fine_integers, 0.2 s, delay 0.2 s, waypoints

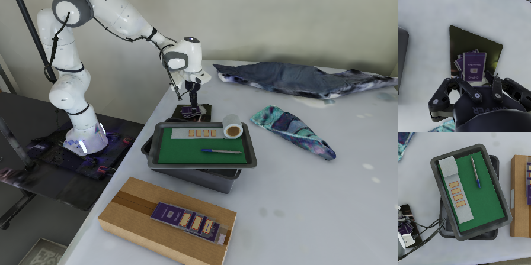R 456 266 53, -1 0 -100, -42 91 0, 70. Camera 805 -671 714, -25 73 -64, 95 32 0
45623,26585,5293,6698,-30646,-52,6956

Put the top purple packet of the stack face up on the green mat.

45439,26481,4937,6742,-30669,-89,6897
